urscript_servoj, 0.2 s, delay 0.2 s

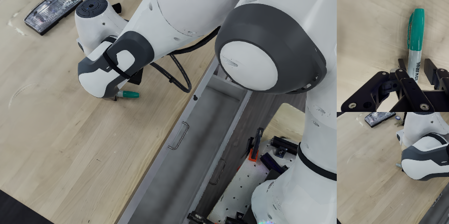R joints -4 23 5 -123 -1 146 -30, 571 8 14, 0 2 -100, -51 86 1, 34. Camera 153 297 819, 27 -37 -89, -81 -59 0
servoj([-0.0723, 0.3986, 0.0797, -2.1516, -0.0129, 2.5526, -0.5216])
rq_move(156)

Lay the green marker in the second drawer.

servoj([-0.0730, 0.3840, 0.0771, -2.1632, -0.0423, 2.5528, -0.5114])
rq_move(255)
